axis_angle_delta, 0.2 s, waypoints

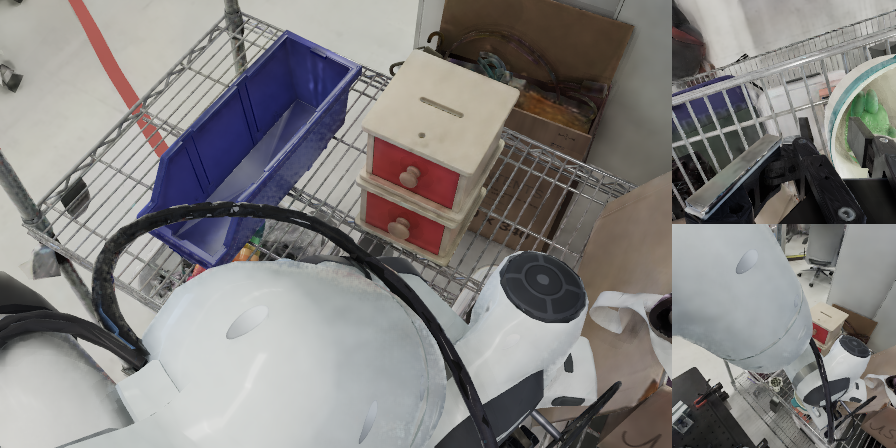R 579 -169 57, -3 0 -100, 23 97 -1, 34. Camera 281 -184 907, 44 30 -85, 57 -82 0

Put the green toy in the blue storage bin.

position: 0.7 0.2 -0.9; rotation: 0.09 -0.59 -0.80 1.9; gripper: 3.4
